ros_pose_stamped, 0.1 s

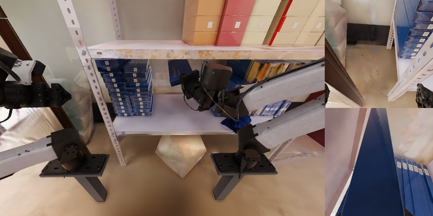R 244 -98 256, 96 27 5, 13 -32 -94, 20. L 107 356 236, 85 0 -52, 2 -100 3, 92. Camera -236 -4 426, 82 -1 -57, -1 -100 0
right_pose: {position: {x: 0.2439, y: -0.0981, z: 0.2563}, orientation: {x: -0.614, y: 0.316, z: -0.531, w: 0.491}}
right_gripper: {position: 0.0203}
left_pose: {position: {x: 0.1074, y: 0.3564, z: 0.2363}, orientation: {x: 0.872, y: 0.019, z: 0.488, w: 0.008}}
left_gripper: {position: 0.0925}

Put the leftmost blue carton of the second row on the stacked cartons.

right_pose: {position: {x: 0.2317, y: -0.0833, z: 0.2580}, orientation: {x: -0.593, y: 0.364, z: -0.501, w: 0.515}}
right_gripper: {position: 0.0000}
left_pose: {position: {x: 0.1074, y: 0.3566, z: 0.2364}, orientation: {x: 0.872, y: 0.019, z: 0.488, w: 0.008}}
left_gripper: {position: 0.0936}
